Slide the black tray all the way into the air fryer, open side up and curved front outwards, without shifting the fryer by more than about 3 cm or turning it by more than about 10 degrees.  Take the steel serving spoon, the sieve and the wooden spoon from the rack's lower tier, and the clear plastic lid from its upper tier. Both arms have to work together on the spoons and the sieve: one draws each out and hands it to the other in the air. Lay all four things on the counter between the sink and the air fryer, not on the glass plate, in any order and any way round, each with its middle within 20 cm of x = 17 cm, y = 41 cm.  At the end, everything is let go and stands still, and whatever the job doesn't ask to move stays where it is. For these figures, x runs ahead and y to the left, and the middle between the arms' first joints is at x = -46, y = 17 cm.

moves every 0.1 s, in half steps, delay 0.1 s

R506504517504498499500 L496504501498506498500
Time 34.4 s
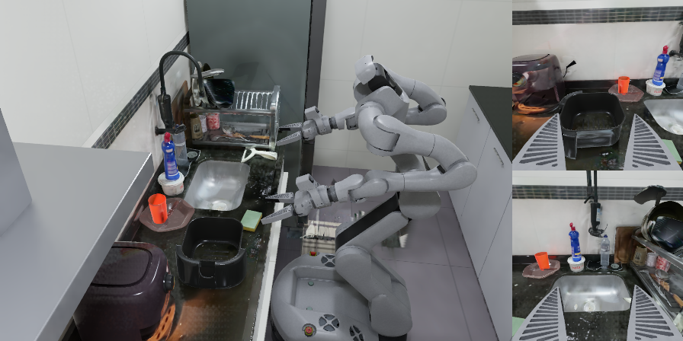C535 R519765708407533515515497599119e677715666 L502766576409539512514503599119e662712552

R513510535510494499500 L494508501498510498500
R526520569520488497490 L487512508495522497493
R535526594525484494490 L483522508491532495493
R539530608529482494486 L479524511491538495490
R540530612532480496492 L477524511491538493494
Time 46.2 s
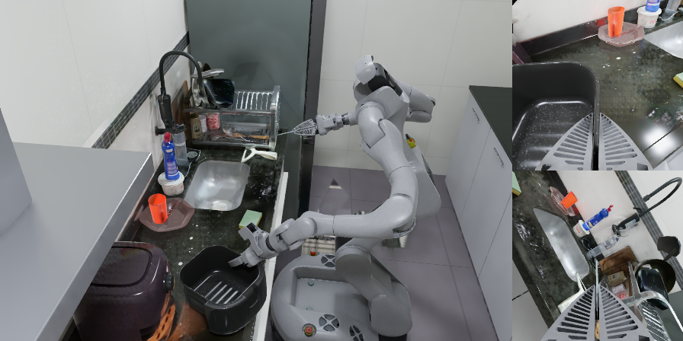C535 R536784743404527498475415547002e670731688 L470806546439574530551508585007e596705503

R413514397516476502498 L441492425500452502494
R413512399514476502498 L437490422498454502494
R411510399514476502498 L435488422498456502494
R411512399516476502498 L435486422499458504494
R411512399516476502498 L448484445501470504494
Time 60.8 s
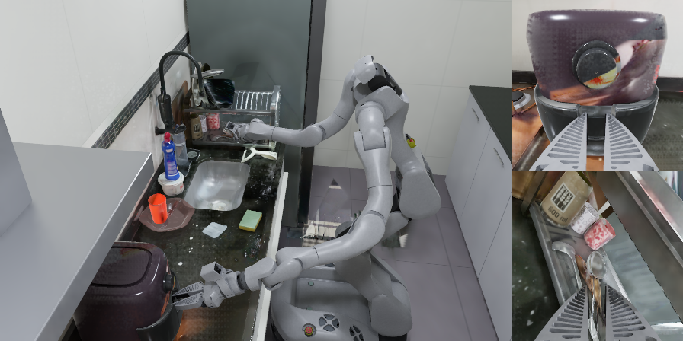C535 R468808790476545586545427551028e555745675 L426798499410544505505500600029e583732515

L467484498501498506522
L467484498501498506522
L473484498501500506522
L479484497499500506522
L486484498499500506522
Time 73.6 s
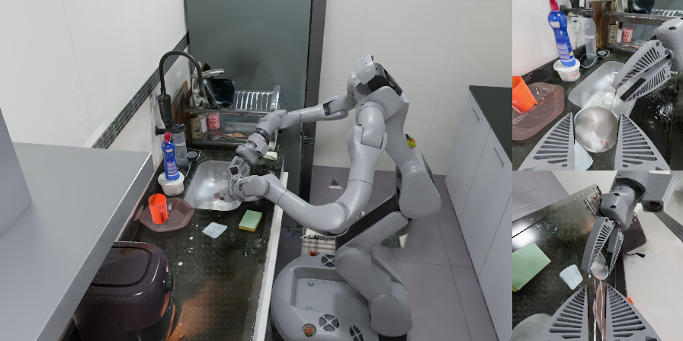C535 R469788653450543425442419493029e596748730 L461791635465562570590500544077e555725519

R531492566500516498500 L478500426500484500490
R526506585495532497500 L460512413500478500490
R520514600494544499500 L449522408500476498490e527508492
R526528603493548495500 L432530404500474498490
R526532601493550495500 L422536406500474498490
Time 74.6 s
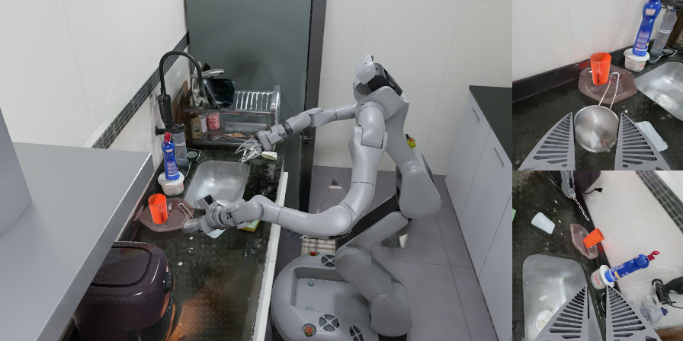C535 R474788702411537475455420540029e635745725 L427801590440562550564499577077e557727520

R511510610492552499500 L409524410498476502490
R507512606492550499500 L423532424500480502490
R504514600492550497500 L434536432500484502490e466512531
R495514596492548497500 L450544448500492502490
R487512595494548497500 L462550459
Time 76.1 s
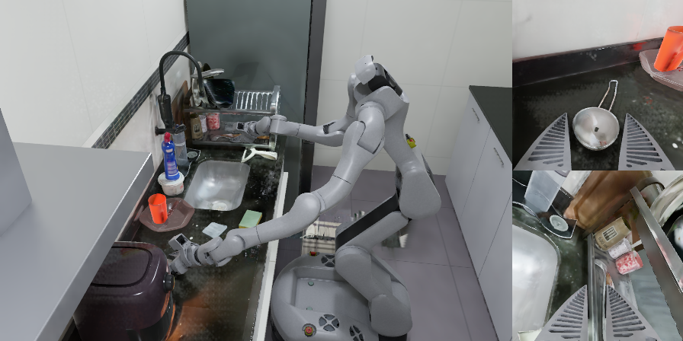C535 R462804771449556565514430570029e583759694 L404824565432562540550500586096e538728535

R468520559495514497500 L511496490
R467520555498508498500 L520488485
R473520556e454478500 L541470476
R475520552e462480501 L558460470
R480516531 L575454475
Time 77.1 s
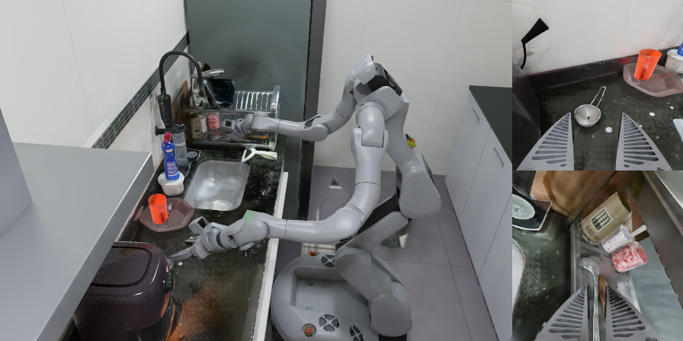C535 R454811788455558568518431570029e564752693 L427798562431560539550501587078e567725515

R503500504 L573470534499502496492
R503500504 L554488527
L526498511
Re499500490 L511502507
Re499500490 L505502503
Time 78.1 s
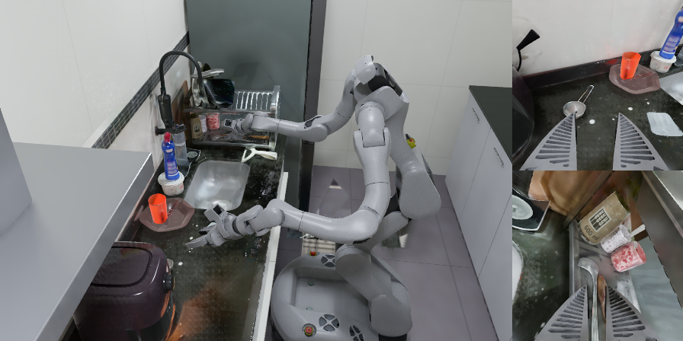C535 R454811789455557568518431570029e563752692 L438792567432562540550500586070e577725511

hold
hold
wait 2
R499506508498502502496
R498512512
R492516517499502504500
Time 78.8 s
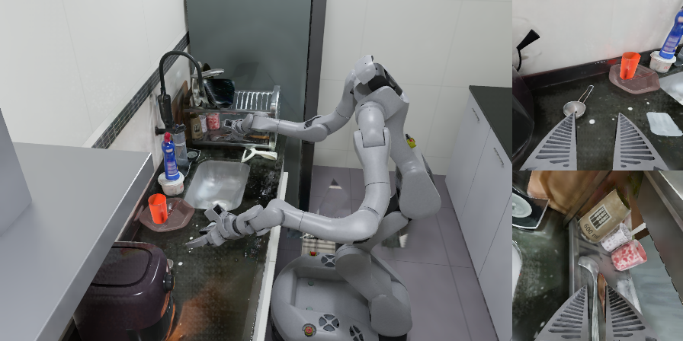C535 R455813790455558568519432570025e563751692 L438792567432562540550500586070e577724511

R489518522
R487516520
R485512520
R486506518
R490502516
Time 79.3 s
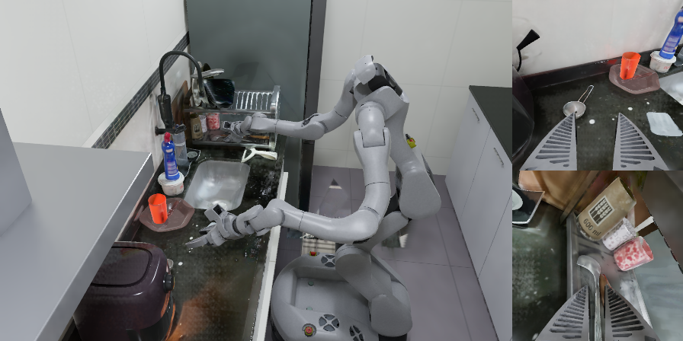C535 R452818794455558568520432571025e559749693 L438792567432562540550500586070e577724511

R493498509
R497496506
R499496504500500502475
R499496504500500502475
R499496504500500502493
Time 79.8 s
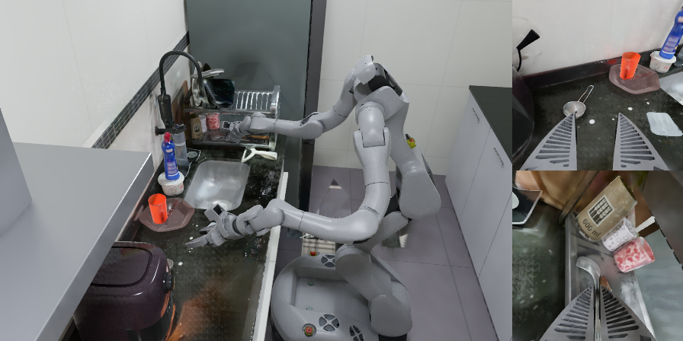C535 R451818795454557568520432571003e558748694 L438792567432562540550500586070e577724511

hold
hold
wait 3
R500494498
R499488494
R501478482
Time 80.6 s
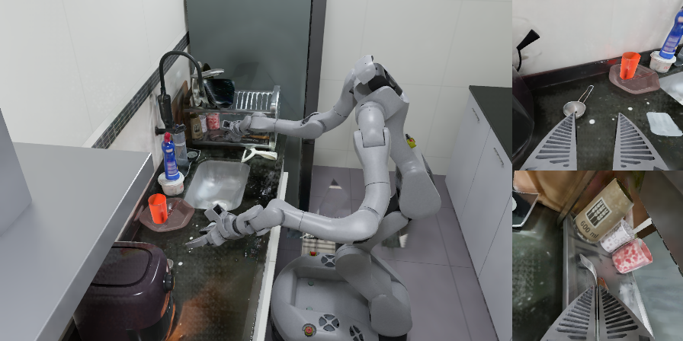C535 R451816795454557568521433571003e559749693 L438792567432562540550500586070e577725511

R502470469
R508470440 L507502509506498499500
R517476419 L517502518510498501500
R524484394488498500497 L537508535522496499500
R528484381478498501497 L551510549532494500500
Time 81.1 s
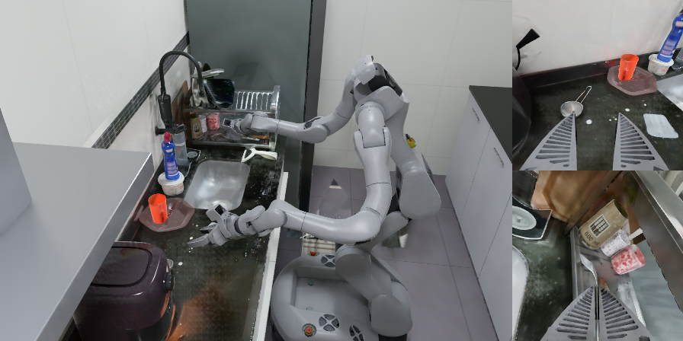C535 R454808780453559566521435573003e564752688 L441792570431558543549494587070e582728513

R523480376472496504497 L563516558536492499500
R518480370471494506497e529512462 L567516561538492499500
R508482366467492509497e524508452 L567514561538492499500
R496488351463488511497 L567514561538492499500
R490484352463484511497 L567510559538492499500
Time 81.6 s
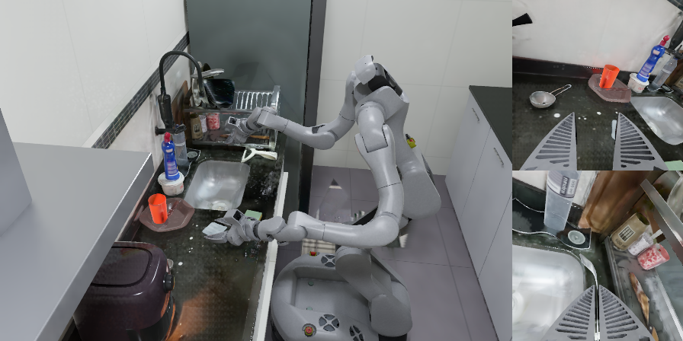C535 R456802748445570546519457588003e571755679 L456794584428543554543466584070e599737519

R487486348461484511497 L567510559538492499500
R487486348461484511497e508488438 L565510560538492499500
R488484352461486511497 L565508560540492498500
R485482351461484511497 L560510556538492499500
R486480353461484511497 L556510555536490499500
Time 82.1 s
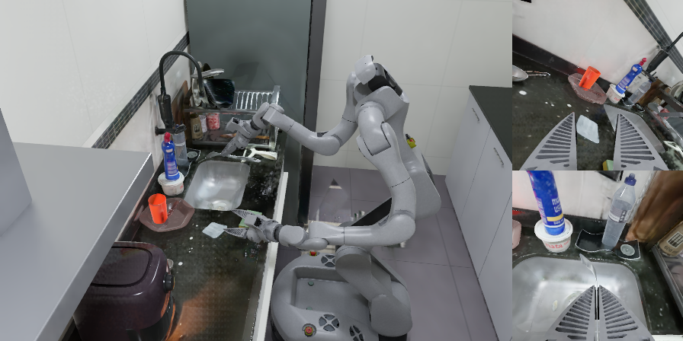C535 R453797712434574513508490599003e574753666 L471796599425524561538440570070e614744530

R487480350461484511497e512484444 L548506556532492500495
R487482350461486511497e514480442 L542504557528492500500
R487480350461486513497 L531502560524494499500e528522557
R488480354463486513497 L523500563520494499500
R488480356463484511497 L506496570512496500500
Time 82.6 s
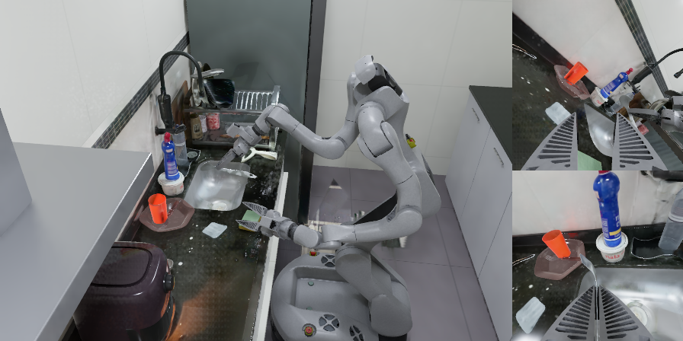C535 R449792675426565480494523597003e577750656 L481797615421510561534424556065e622749542

R488478354463484511497e518498483 L494494572508498501500
R490482366465486511497 L481490569
R493486374467486511497 L475488568
R495492408477490507497 L479488551
R498500444486494502497 L484490532
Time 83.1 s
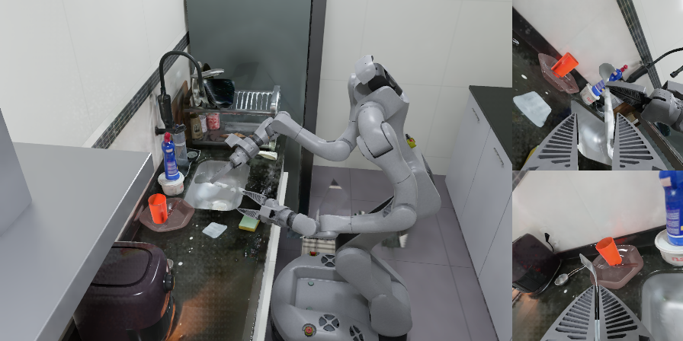C535 R446786643425547454479549585003e581749651 L478795632421508561533422553065e621753551

R498500472494496501497 L490494516
R498500488 L495498505
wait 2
R499498496
R499498496
hold
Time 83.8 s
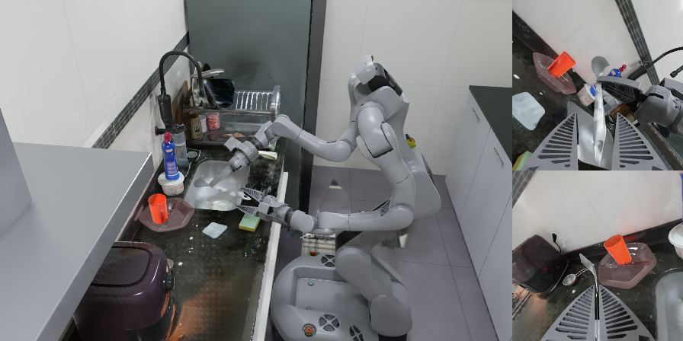C535 R446786640425546452478551583003e582749651 L477795633421508560533422554065e619754553

hold
hold
L495500507498500500500
L491498511496498499500
L479498521494496499500
Re507514519 L470496530494496497500
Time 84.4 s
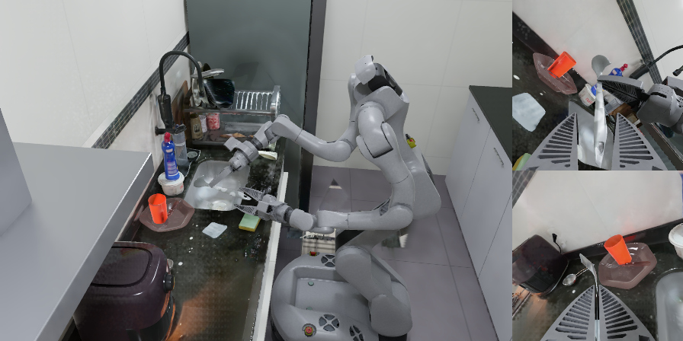C535 R446786639425546452478551583003e582750652 L475795636420510559532424557065e618755554

Re507516523 L464496531494494497500
R503508510 L464494531494494499500
L467496527
L471500520
Re507514521 L480502513
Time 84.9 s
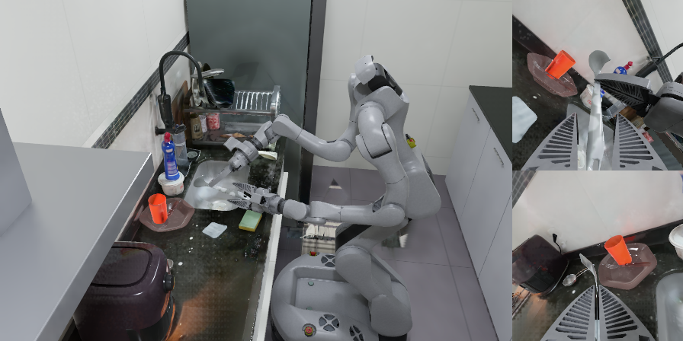C535 R446785639425546452477551583003e582751654 L467795643418514556529426561065e613758560

Re508516525 L487502508
R503508508 L492502503500500500460
L498502500500500500460
L500500500500500498460
L500500500500502500476
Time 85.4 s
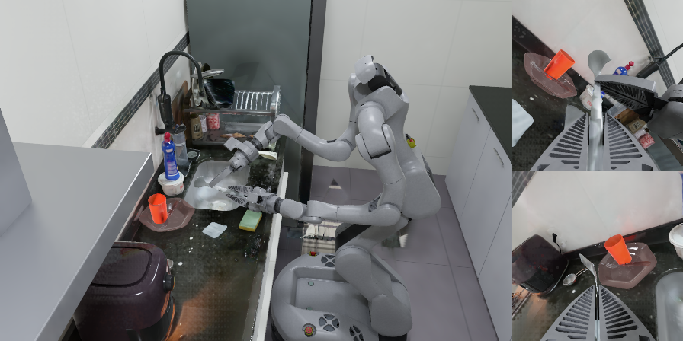C535 R446786639425546452478551583003e583753656 L465795644418514556529426561025e611759561

L500500500500500500476
L500500500500500500477
hold
hold
hold
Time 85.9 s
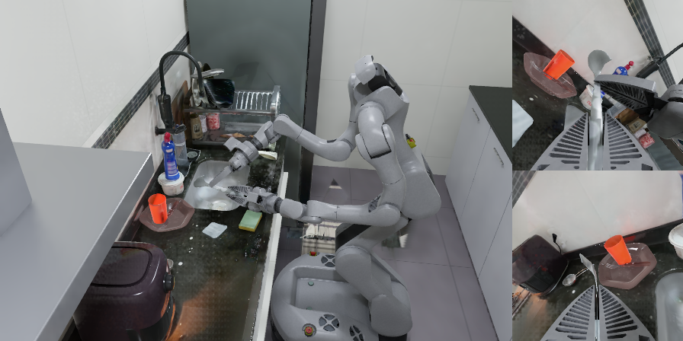C535 R446786639425546452478551583003e583753657 L465795644418513556529426561025e611759561

hold
hold
R500500498500500500533
R500500498500500500533
R500500502500500500523
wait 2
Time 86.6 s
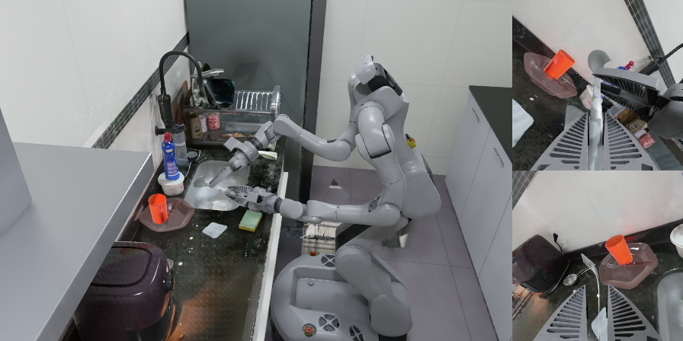C535 R446785639425546452477551583034e584753657 L465795644418514556529426561025e611759561

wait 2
R507496507
R514492512
R529484522 L502498488
R543476530 L502496473
R553476547502504500500 L500492443
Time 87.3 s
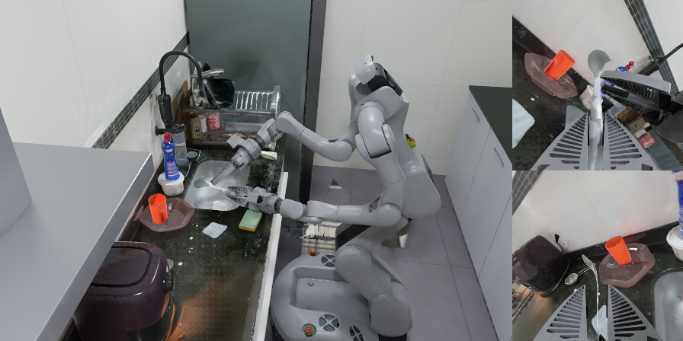C535 R451782642425545451477551583034e587755659 L465795641418514556529426561025e612758558

R557482561504506499500e543524534 L502490425498500498490
R565496590508508501506e558526538 L501502419483502492490
R571512619516512502506 L501516423470502488490
R576514623516512502508 L498528426459502483490
R575514621514512502506 L494536430451502479490
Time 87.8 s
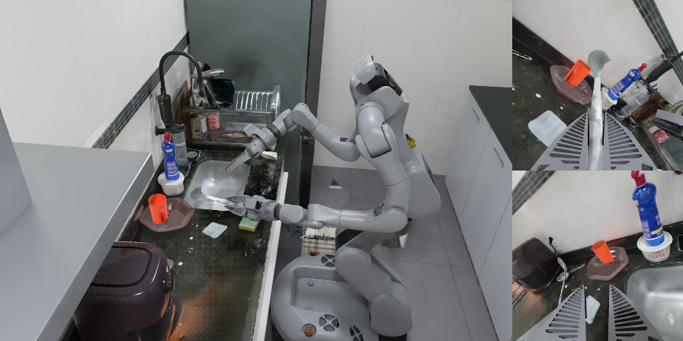C535 R467779665421547461483544588041e599759666 L465798621420531551523437574025e611755548

R573514621514514502508 L491534433447502479490
R573510619517512504506 L487530433447502481490
R573510617517512504508 L486532431449502481490
R573510617515512504506 L484530431451502481490
R573512615515512504507e574492522 L484534440457502484490e422512509
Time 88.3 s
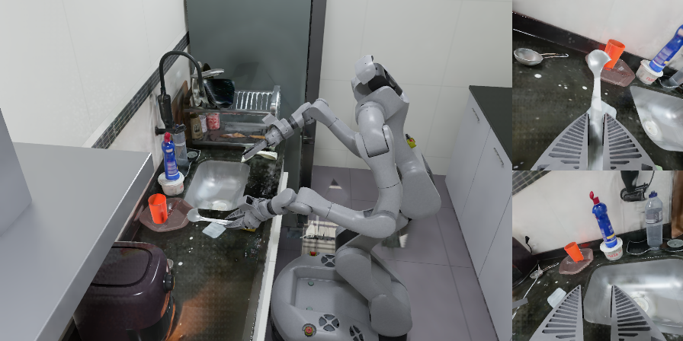C535 R485782697415548477493531595051e616761673 L464810602431566528514474596024e600755543

R574514615515510504505e573490518 L483538452466502487490
R575518617517510504507 L487554461479500493490
R574520611515510504505 L486564472490500497490
R576526609513510504500 L491556481
R576530609513508506500 L496544486e497490478
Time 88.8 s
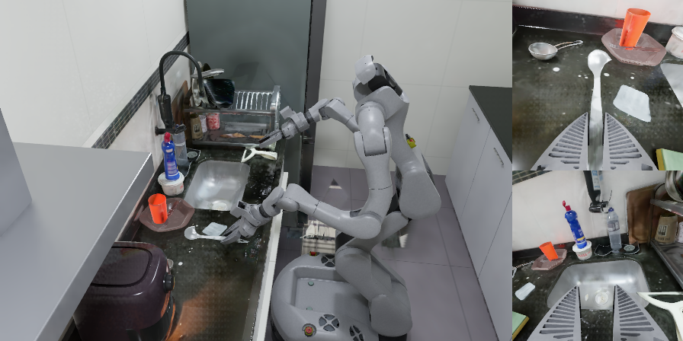C535 R503785727412546492501518598059e631758676 L462823594436575517514489598024e590756542

R575532607511508507500e553482515 L499526494e500492484
R575534607511508507500e550484523 L499516494
R578538612515508504500 L500506498502500500522
R578536608513506506500 L500504500502500500522
R571534605511506507500 L498502500500500500519
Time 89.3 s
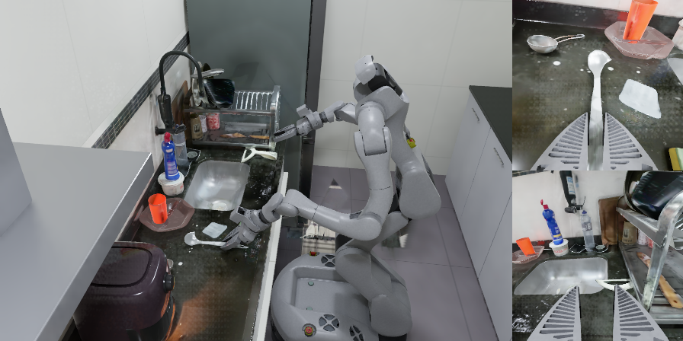C535 R521793755409541503506508600059e639755680 L462826594435574517514490598041e590755540

R567534606513508506500
R540532599512508511500e491506540 L506492497
R517534597510510515500e474512546 L511482494
R491534594508512517500 L527464494
R470534591507512519500 L541450492
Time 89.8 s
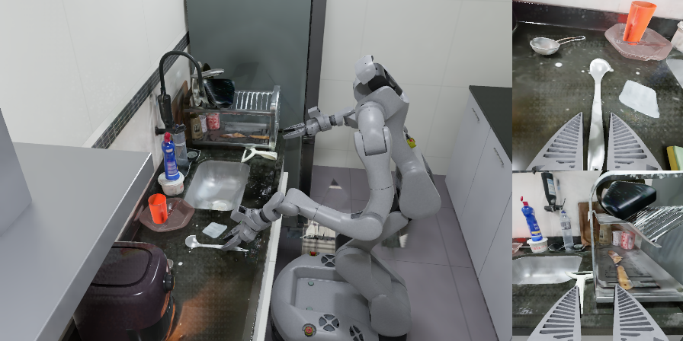C535 R531803779406532513514500599059e634757690 L464822592435574517514490599043e592754538

R452534587505514522500 L546440498503502504500
R443532585505514523500 L545440504503506508500
R444530564504510518500 L540440511504510514512e554462452
R448528546504506512500 L535438517506514517512e557450442
R461520524501502506500 L531440518507516521514
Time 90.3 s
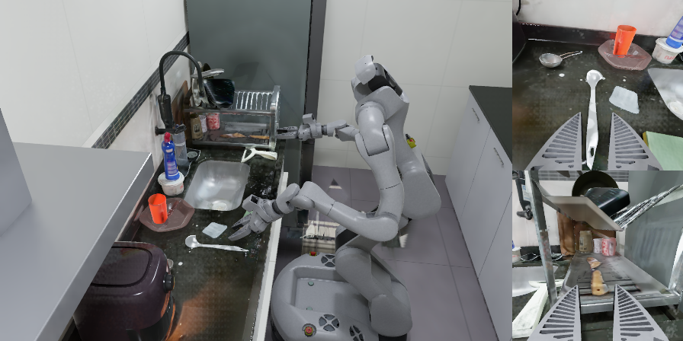C535 R520813796404517523523500597059e616761701 L473805594430567524521488597053e604748532

R471510506 L529442518505518523509
R484504498 L522460513502512518508
R492502497 L517478508501508510505
R496500499 L509490505
R495500497 L502496500
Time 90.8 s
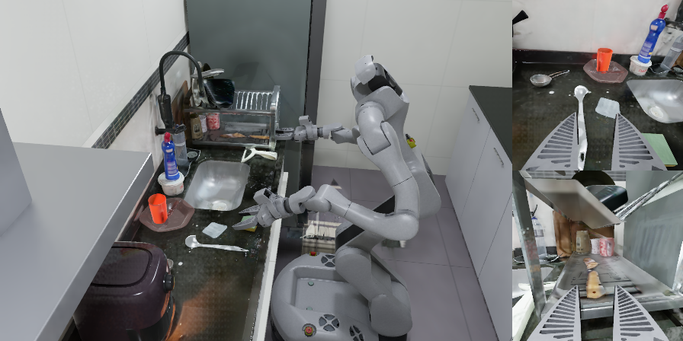C535 R517814798404516523524501597059e611761705 L477796597424557533532488594064e613739524

R495500497
R495502497
R496500499
hold
hold
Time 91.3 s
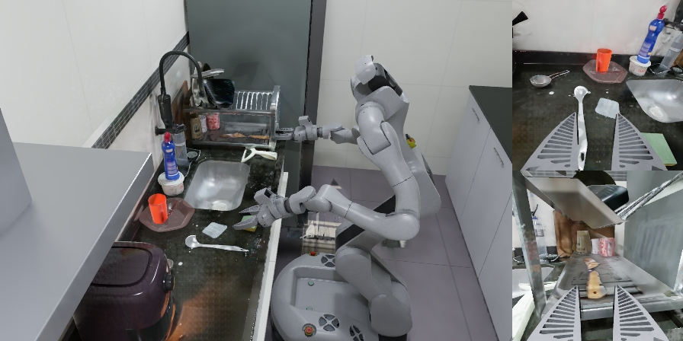C535 R516814797404516523523500597059e610761705 L477796597424556533532488594064e613739524

hold
R496502501
R492504501
R492504503
R490504503
R490504503
R491504505
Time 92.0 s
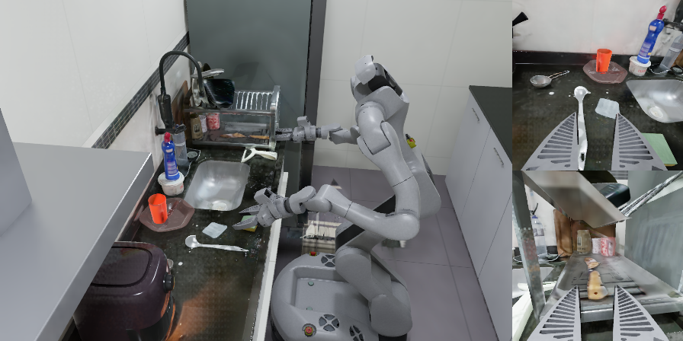C535 R514815797404516522523500597059e608761706 L477796597424556533532488594064e613739524

R493504505
R493504505
R491504505
R491504505
R493504505
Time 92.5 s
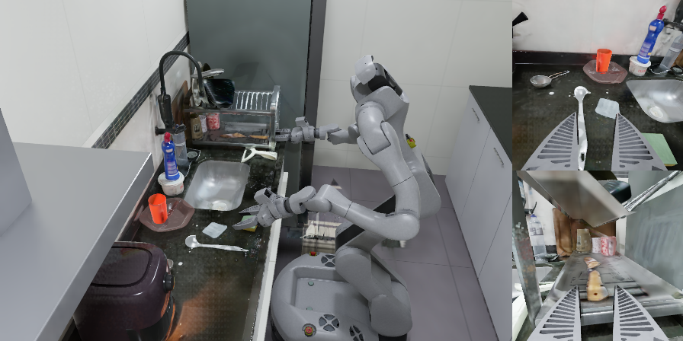C535 R512816798404516522523500597059e606760708 L477796597424556533532488594064e613739524

R493504505
R490504503
R490504503
R495504505
R495506505
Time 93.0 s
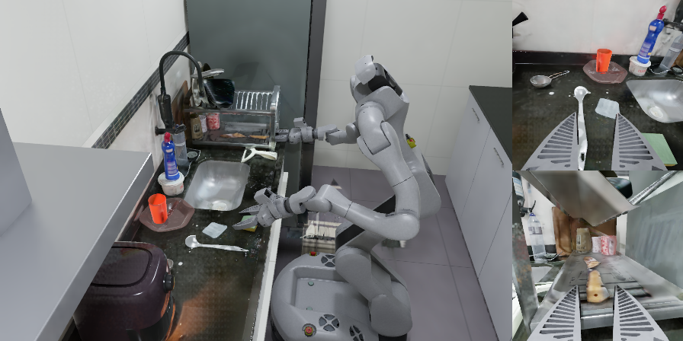C535 R510817799404516523523500597059e604760709 L477796597424556533532488594064e613739524

R494508503
R494506503
R500500500
R500500500
hold
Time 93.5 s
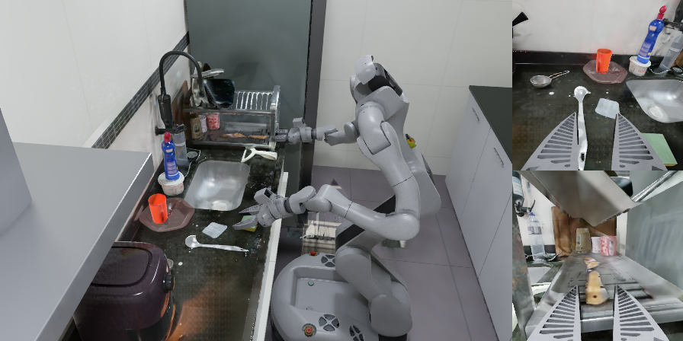C535 R509817799404516522523500597059e602759711 L477796597424556533532488594064e613739524

R502506500
R502506502500500500461
R504506501500500500461
R500500500
R500500500500500500504
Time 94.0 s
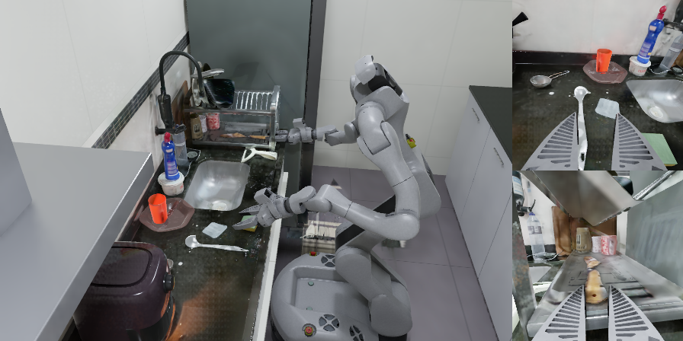C535 R509818799404516522523500597039e602759711 L477796597424556533532488594064e613739524

hold
R502504500
hold
hold
hold
